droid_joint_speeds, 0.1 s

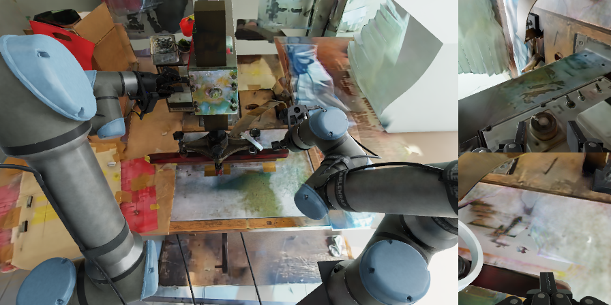R joints -47 -84 -147 -11 76 27, 437 -215 101, 52 13 -84, 21 -98 -1, 0. L joints -76 -110 -119 -3 30 157, 633 126 227, 48 -77 -41, 7 50 -86, 42. Camera -116 -13 764, 63 -2 -78, -4 -100 -1

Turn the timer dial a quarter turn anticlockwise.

[0.00, 0.00, 0.00, 0.00, 0.00, 0.00, 1.00, -0.12, -0.13, 0.10, 0.19, 0.08, -0.18, 0.52]
